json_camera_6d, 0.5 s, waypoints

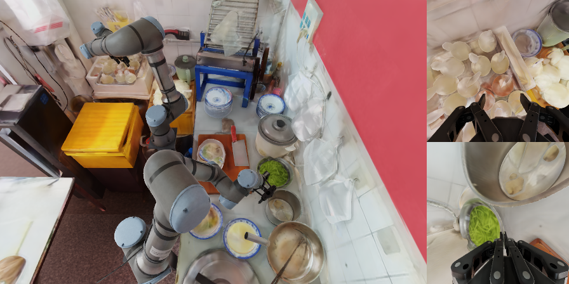R 262 215 1131, 41 23 88, -66 74 11, 5. L -637 -551 1522, 12 38 92, 90 35 -26, 84. Camera 1091, 0 -58 -81
{"right": {"position": [0.262, 0.215, 1.131], "rotation": [0.633, 0.628, -0.453, -0.658, 0.745, 0.113], "gripper": 0.005}, "left": {"position": [-0.637, -0.551, 1.522], "rotation": [0.419, -0.858, 0.297, 0.901, 0.350, -0.257], "gripper": 0.084}}

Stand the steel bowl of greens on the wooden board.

{"right": {"position": [0.199, 0.182, 1.076], "rotation": [0.633, 0.628, -0.453, -0.657, 0.745, 0.114], "gripper": 0.000}, "left": {"position": [-0.637, -0.551, 1.522], "rotation": [0.418, -0.858, 0.299, 0.901, 0.349, -0.256], "gripper": 0.083}}
